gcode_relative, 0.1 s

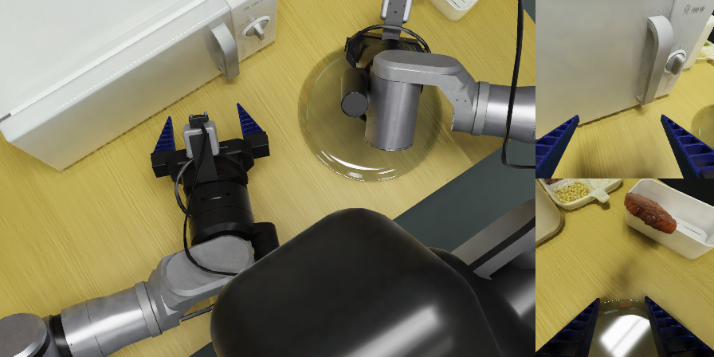R 372 -395 48, 49 -45 -75, -68 -74 0, 57. L 401 -66 141, 84 -35 -41, -39 -92 0, 103. Camera 131 0 1116, 14 -9 -99, -56 -83 0

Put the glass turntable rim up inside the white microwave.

T1 G91 G1 X1.1 Y-1.3 Z-3.5 A0.0 B0.0 C0.0 S56.4
